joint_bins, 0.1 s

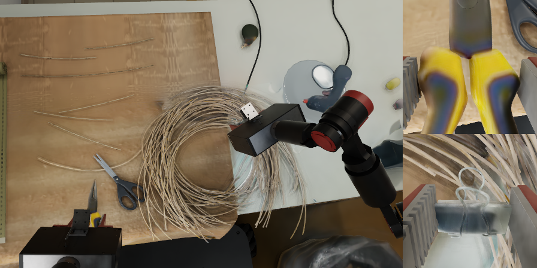R joints 148 -78 -129 -81 39 96 13, 496 -169 65, 38 18 -91, 44 -90 1, 33. L joints -81 -116 154 -135 50 123 -13, 314 192 107, 43 -6 -90, -16 -99 -1, 46. Camera 292 71 792, 25 -18 -95, -14 -98 15

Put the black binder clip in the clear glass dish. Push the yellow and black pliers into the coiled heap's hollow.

131 136 140 148 124 121 117 0 128 128 128 128 128 128 128 2
